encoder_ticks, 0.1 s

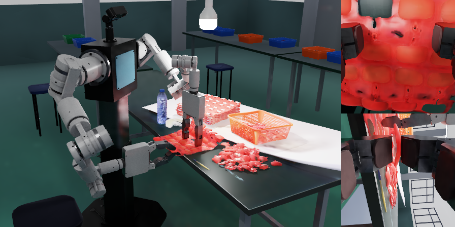R joints 156 -54 127 -103 95 -68 -118, 385 -87 52, 63 78 0, 10 -8 99, 16. L joints -134 -103 151 -97 -40 124 -134, 422 106 25, -2 0 -100, 78 -62 -2, 102. Camera 946 -1677 865, -32 88 -34, 94 34 0
3819,1436,3495,875,3131,1273,705,16,527,880,3765,946,1589,3458,519,102

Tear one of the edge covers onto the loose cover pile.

3800,1465,3545,880,3127,1294,820,15,528,882,3766,947,1590,3457,518,102
